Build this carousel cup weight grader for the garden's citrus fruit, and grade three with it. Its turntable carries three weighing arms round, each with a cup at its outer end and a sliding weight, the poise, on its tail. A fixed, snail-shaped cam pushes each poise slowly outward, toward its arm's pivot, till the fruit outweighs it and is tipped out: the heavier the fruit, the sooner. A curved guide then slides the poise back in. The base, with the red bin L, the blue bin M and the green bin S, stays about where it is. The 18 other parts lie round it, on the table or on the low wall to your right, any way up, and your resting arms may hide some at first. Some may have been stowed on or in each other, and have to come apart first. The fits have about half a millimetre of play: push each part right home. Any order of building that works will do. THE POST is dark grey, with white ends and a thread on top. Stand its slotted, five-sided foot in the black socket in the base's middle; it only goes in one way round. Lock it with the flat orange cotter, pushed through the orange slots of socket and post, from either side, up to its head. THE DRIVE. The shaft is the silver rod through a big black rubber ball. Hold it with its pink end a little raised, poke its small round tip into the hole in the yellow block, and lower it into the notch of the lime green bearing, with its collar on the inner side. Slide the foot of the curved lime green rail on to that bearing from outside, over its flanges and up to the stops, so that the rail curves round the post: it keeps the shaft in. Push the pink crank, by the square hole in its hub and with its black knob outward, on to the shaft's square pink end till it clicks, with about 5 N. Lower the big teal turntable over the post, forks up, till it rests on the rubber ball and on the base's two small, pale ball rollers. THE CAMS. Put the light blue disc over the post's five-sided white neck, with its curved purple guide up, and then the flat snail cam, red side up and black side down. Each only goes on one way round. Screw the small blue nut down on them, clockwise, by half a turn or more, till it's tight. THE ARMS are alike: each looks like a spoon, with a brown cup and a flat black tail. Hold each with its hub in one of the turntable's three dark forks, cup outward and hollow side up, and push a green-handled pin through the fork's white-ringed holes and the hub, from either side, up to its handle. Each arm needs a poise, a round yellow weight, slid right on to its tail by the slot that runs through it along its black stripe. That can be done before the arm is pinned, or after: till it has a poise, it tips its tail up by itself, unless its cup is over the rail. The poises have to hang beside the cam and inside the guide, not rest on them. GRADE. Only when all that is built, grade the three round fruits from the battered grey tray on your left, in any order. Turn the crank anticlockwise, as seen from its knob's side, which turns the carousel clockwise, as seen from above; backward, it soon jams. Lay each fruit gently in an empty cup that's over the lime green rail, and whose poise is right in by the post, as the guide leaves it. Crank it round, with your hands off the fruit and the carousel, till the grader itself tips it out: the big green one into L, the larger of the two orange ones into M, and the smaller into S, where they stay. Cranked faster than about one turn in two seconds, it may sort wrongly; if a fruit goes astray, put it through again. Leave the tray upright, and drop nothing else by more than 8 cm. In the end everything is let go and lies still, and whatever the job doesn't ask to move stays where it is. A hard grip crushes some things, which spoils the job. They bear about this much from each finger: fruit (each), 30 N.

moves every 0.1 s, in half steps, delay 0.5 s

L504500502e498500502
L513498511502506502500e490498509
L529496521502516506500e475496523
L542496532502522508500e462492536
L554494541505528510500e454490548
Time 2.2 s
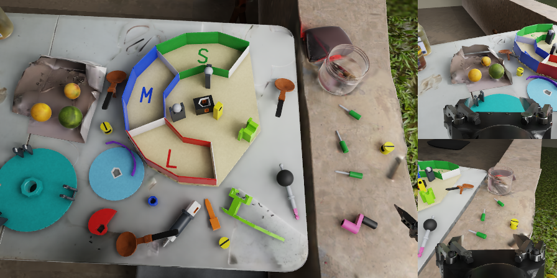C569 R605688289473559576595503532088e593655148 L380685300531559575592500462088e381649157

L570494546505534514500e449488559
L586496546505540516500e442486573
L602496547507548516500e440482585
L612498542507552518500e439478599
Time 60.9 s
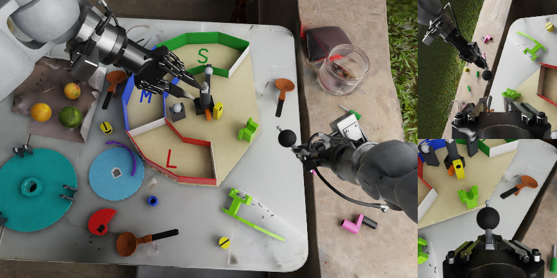C569 R548703323472587541581498558012e582562244 L494659334574567489433569472028e376618277

R475500515500494500490e491506514
R496500506
hold
hold
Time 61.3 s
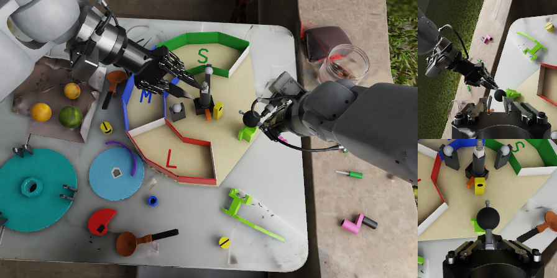C569 R528704337475593529563493577012e570564261 L494659334574567489433569472028e376618277

hold
hold
R496512506e491506512
R489540513e478518535
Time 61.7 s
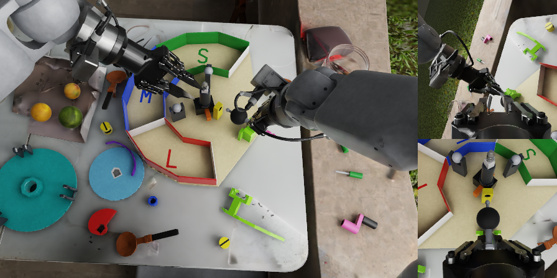C569 R523705339475593526559493580012e567566266 L494659334574567489433569472028e376618277

R489548515e476524541
R498528508e489514521
R502504506
R502498504
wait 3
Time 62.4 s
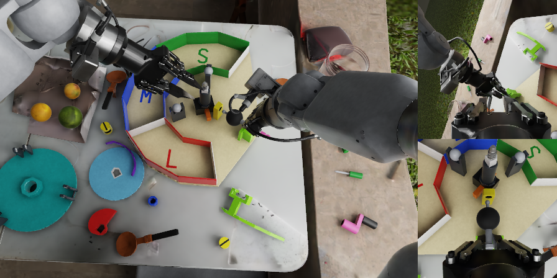C569 R521711341474593526559494581012e564569271 L494659334574567489433569472028e376618277

hold
R498502502
R496504504
R494504504502500500490e532516506
R494502502e532514504
R494502498
R494502498
R492502502
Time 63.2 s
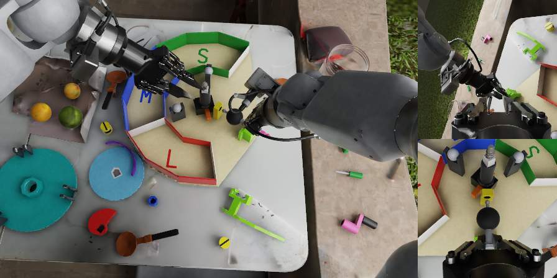C569 R521712342475593527559493580012e564570272 L494659334574567489433569472028e376618277

R490502503
R492502504e524514505
R494502504e530516506
R490500505
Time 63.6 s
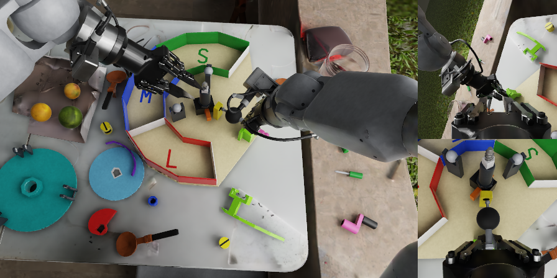C569 R520712343475593528559492580012e567571272 L494659334574567489433569472028e376618277

R490500505
R494500506
R496504504504498506490e524514501
R498506502505498510490e538518498
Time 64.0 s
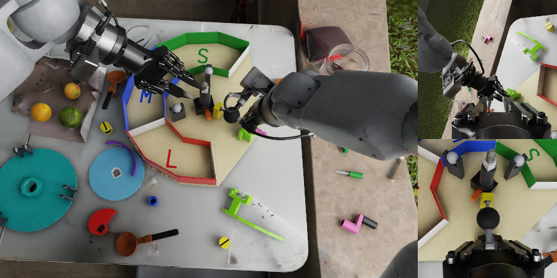C569 R519712343475593527559492580012e568572273 L494659334574567489433569472028e376618277

R498506500507500510490
R498506500507500510490
R498508498507500510490
R498508498507500510490
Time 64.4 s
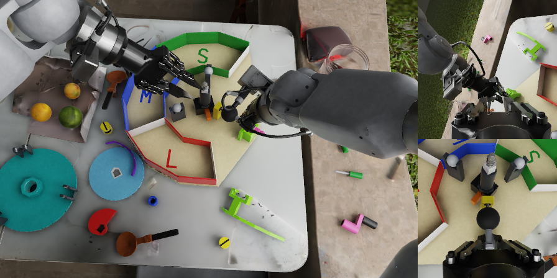C569 R518712344474593528559493580012e571574274 L494659334574567489433569472028e376618277

R498510498507500510490
R500506498504500506490
hold
hold
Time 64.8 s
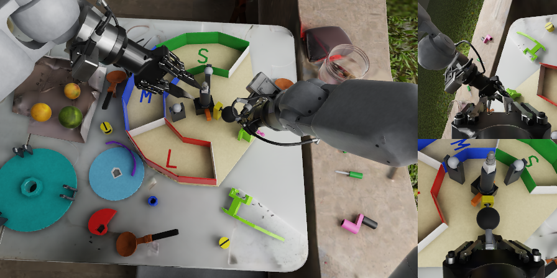C569 R518714344467589532559493580012e577577273 L494659334574567489433569472028e376618277

hold
hold
R500502500500500500514
R500502500500500500508
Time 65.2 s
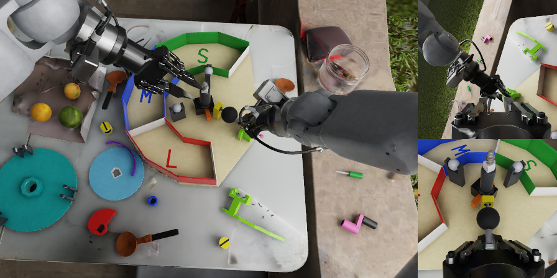C569 R518715344463586536560493580012e581579273 L494659334574567489433569472028e376618277

R500502500500500500506
hold
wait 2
R508476490
R519454483
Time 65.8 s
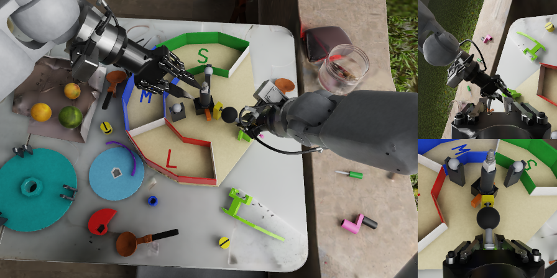C569 R518715344463586536560493580020e581579272 L494659334574567489433569472028e376618277

R513430487
R504420492
R498412500
R498414500
R498448500
R498482502
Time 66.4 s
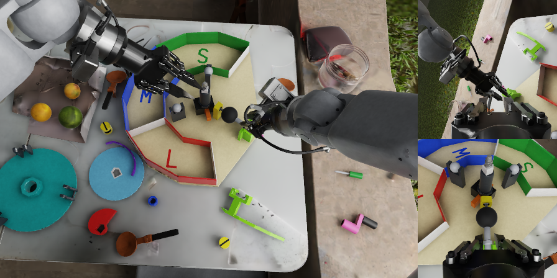C569 R520710343463586536560493580020e583577269 L494659334574567489433569472028e376618277

hold
hold
hold
hold
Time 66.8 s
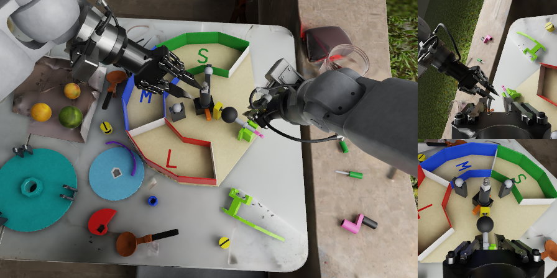C569 R520693342463586536560493580020e584569257 L494659334574567489433569472028e376618277

R492502498500496500500e498500504
R474504497500486502500e491504514
R452508494500470504500e483508529
R435514487498458504500e474512543
R425522472496446504500e467518552
R424530452492434504500e463526560
R439540433488428499500e459532566
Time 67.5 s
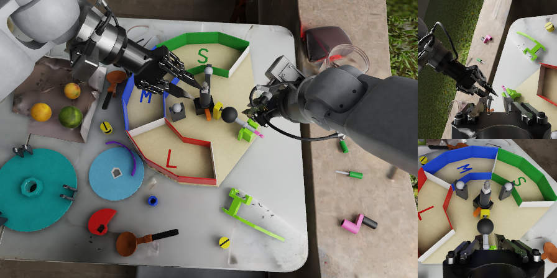C569 R519692342461586535558493581020e583568257 L494659334574567489433569472028e376618277

R460548416484422495500e455538568
R487552405480418491500e453544566
R517554407479418487500e453548564
R542550418479422483500e455550558
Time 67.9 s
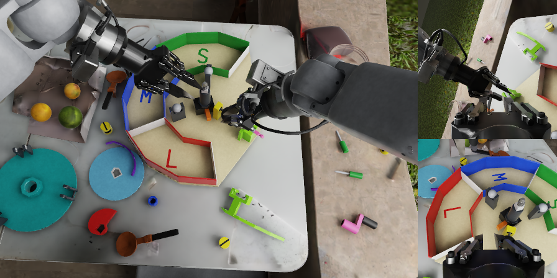C569 R505695335449585516526497597020e578571266 L494659334574567489433569472028e376618277

R561544435481426481500e459550550
R568536455483434483500e464546542
R563526473487448483500e468540534
R551518489491462486500e477530523
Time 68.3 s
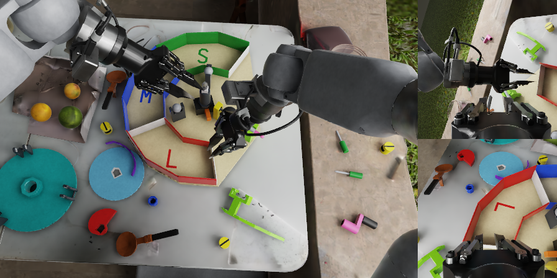C569 R500706315456586474467511594020e569579279 L494659334574567489433569472028e376618277

R528508497494476492500e485518513
R510504501498492498500e494508506
hold
hold
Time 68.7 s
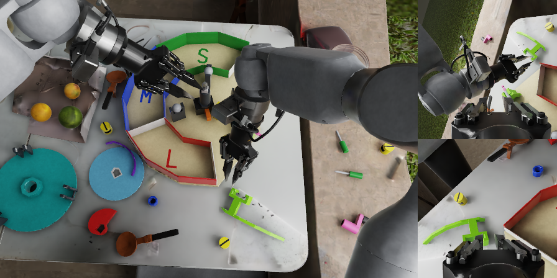C569 R513714302489584447428530562020e561589289 L494659334574567489433569472028e376618277

hold
hold
R500506498500500500540
R500512494500500500540
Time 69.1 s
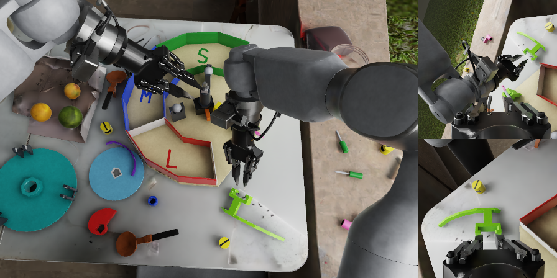C569 R519716301502582443422536550020e558592292 L494659334574567489433569472028e376618277

R501514490500500498534
R503508490500498498515e516512503
R502508492500498500505e522516503
R498508492
R499510490
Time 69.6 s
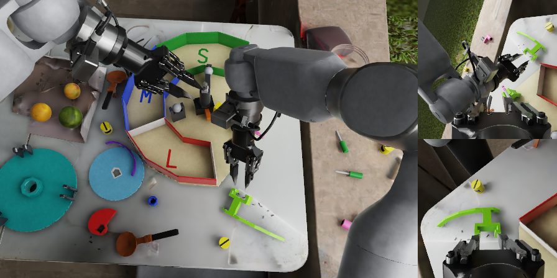C569 R519716301501582443422536551030e558592292 L494659334574567489433569472028e376618277

R498510492
R500508492
R502508494e514512503
R502508494e516514503
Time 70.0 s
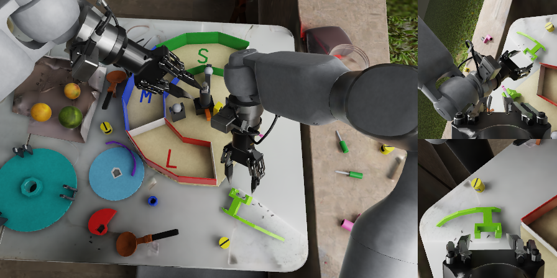C569 R519718299502583444422536551064e560594292 L494659334574567489433569472028e376618277

R499508490
R498508492
R500508492
R502508492
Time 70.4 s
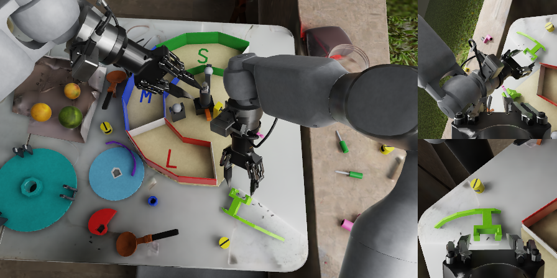C569 R519720298501583444421536550064e560595293 L494659334574567489433569472028e376618277

R502510492
R502510492e512514503
R502508494e514514503
R500502496
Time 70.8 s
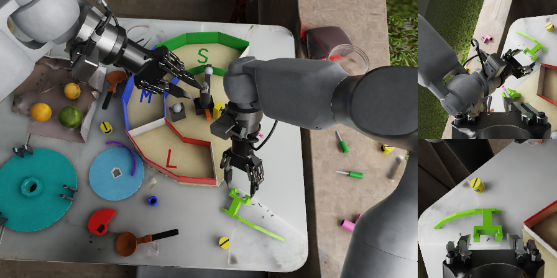C569 R519721297502583444422536550064e563597293 L494659334574567489433569472028e376618277

hold
hold
hold
R500500498500500498460
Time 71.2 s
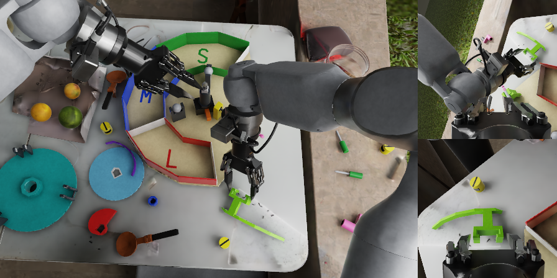C569 R519723296502583444422536551064e563598293 L494659334574567489433569472028e376618277

R500500498500500498460
R500500498500500500460
R500500500500500500460
R500500500500500500460
R500500500500500500460
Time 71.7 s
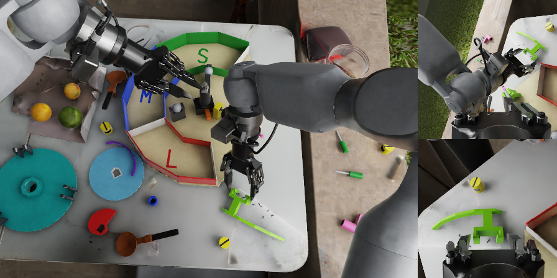C569 R519723296502583444422536550064e564599293 L494659334574567489433569472028e376618277

hold
hold
hold
hold
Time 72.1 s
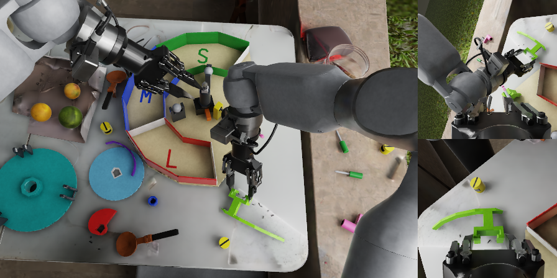C569 R519723296502582443422537551052e564598293 L494659334574567489433569472028e376618277

R500466500
R500434500
R498418504
R498418502
R500420500
R500420500
R500452500e493466480
R498486502e488482491
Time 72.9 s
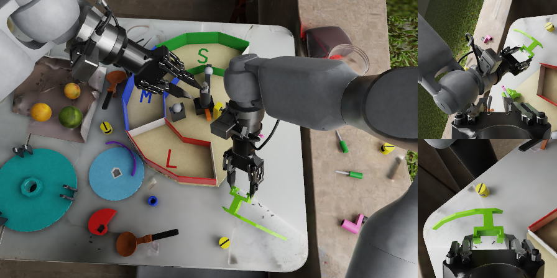C569 R519717296502582443422537550052e565595291 L494659334574567489433569472028e376618277

hold
hold
hold
R496498500500506504490e508500496
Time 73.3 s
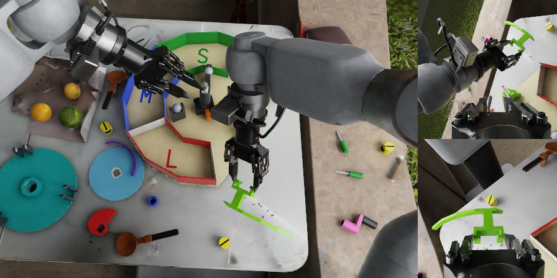C569 R519699296502582443422536550052e568586285 L494659334574567489433569472028e376618277

R488490503497524514490e535502488
R479476515495548526490e569506473
R474460535492568536490e598512459
R475444559490582546490e615522444
R490430586487592551490e626532428
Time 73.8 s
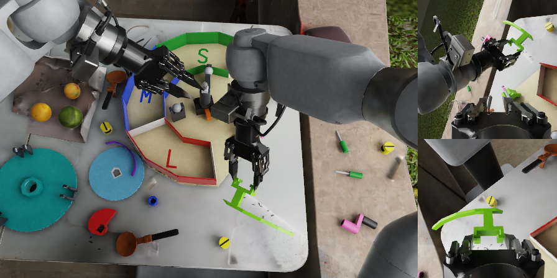C569 R519698296501583444422536551052e568584283 L494659334574567489433569472028e376618277

R515418609485596555490e626542414
R546414622485596555490e617552406
R576420626483592553490e603558401
R596432613483584551490e585560406
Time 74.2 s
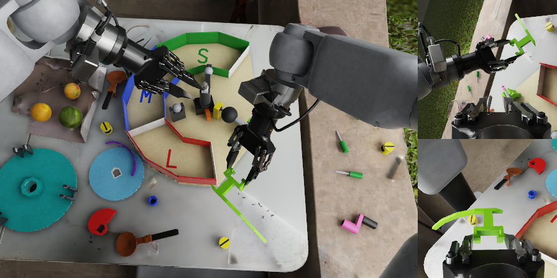C569 R514693299469578445436526572052e579585279 L494659334574567489433569472028e376618277

R604450589484570545490e566556417
R589470561486550535490e545546438
R554484535493528520490e524528465
R521494513498510506490e509510486
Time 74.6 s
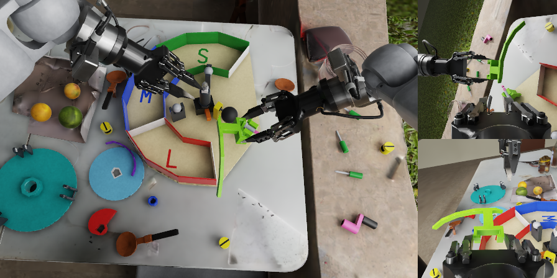C569 R515676321415548481489519598052e605594262 L494659334574567489433569472028e376618277

R506496504
hold
hold
hold
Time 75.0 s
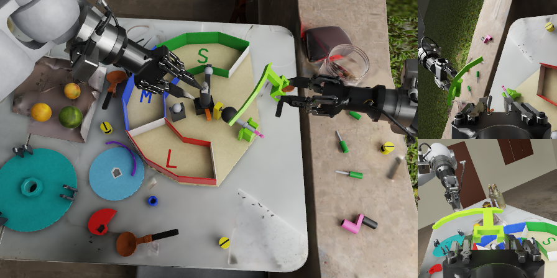C569 R535665341405517527532535588052e620605245 L494659334574567489433569472028e376618277

hold
L535494518508502500500e521494521
L619476554528504499500e573484566
L695454566542510494500e615476594
L676452537534512492500e604482575
L581476514514506495500e550492533
L514492507
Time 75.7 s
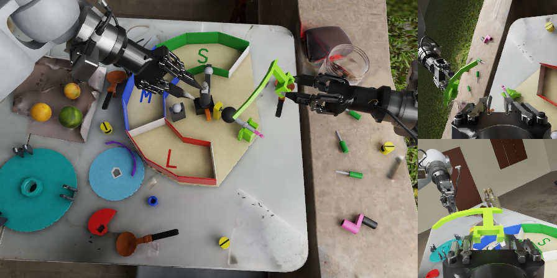C569 R537664342406516529533536587052e620606244 L495659335573567490433569473028e378618279

L496500506
L498502502
L498502502
L498502502
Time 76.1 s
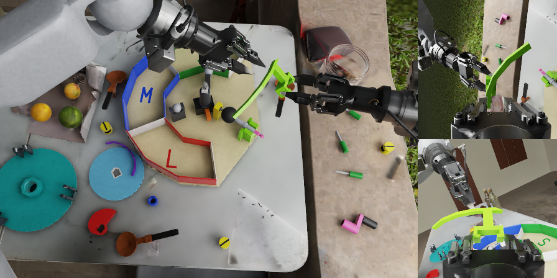C569 R537664342406516529533536587052e620606244 L525652344575566501435575493028e394615292

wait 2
L510510501e508504504
L534528500e521514515
L542536496e527518519
L526520493e517512513
L508500498
L504494500
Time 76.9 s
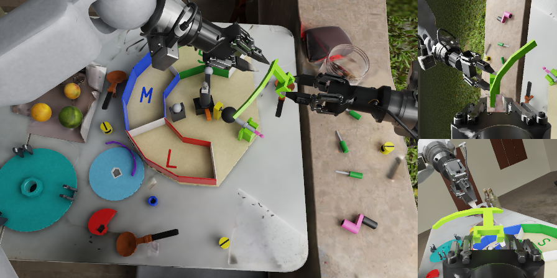C569 R537664342406516529533536587052e620606244 L526652345576565502435576493028e395615293

hold
hold
hold
hold
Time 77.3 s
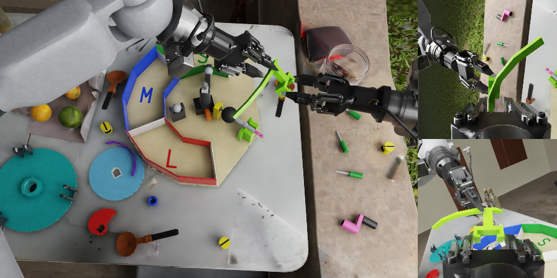C569 R537664342406516529533536587052e620606244 L531657345576565501435576493028e398617295

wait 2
L508504500
L516508501
L514508499
L510508501
L508510502
L508510500
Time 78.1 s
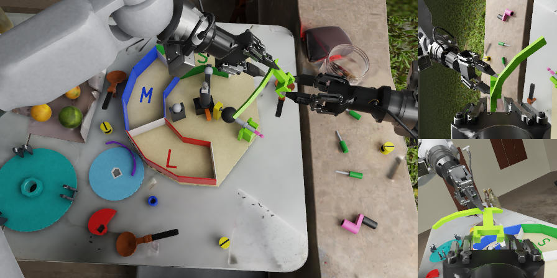C569 R537664342406516529533536587052e620606244 L532656345576565502435576493028e398617295

L508510500
L508510500
L508512498
L506512500
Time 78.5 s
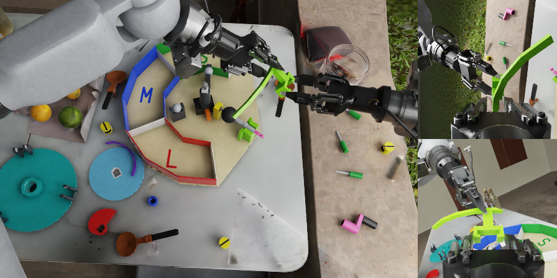C569 R537664342406516529533536587052e620606244 L534657345576565502435576493028e400617296

L502508500e502512504
L500504500e500512502
hold
hold
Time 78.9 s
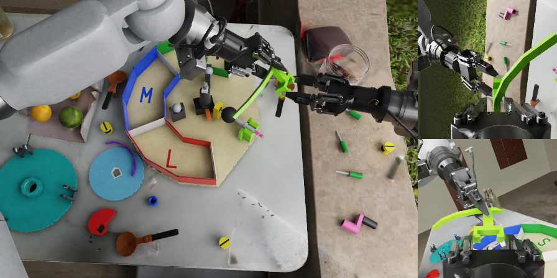C569 R537664342406516529533536587052e620606244 L536659345576565502435576493028e401618297

hold
hold
L500502500500500500473
L500502500500500500473
